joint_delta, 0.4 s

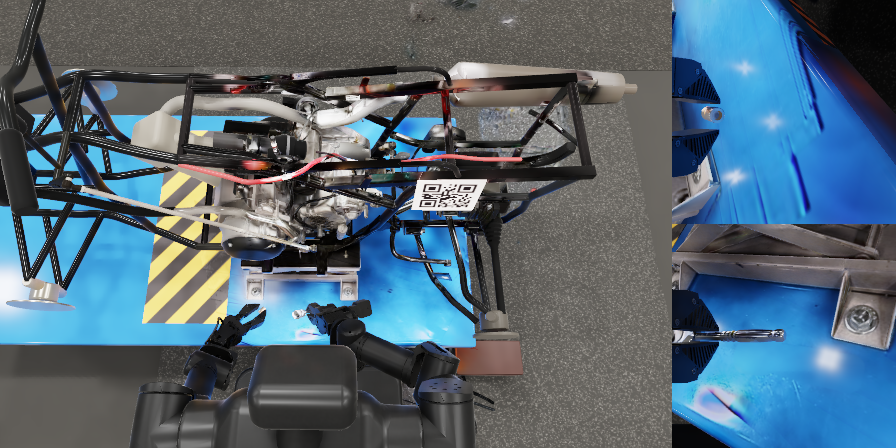R joints -17 -16 71 -73 -148 -30 -23, 309 25 85, 27 38 -88, -91 -21 -37, 10. L joints -1 11 -4 -36 162 19 25, 323 206 20, 54 -47 -70, 65 76 0, 25. Camera 70 -50 1626, 33 0 -94, 0 -100 0

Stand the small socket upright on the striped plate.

R500500500500500500500490 L495498498508499500499475
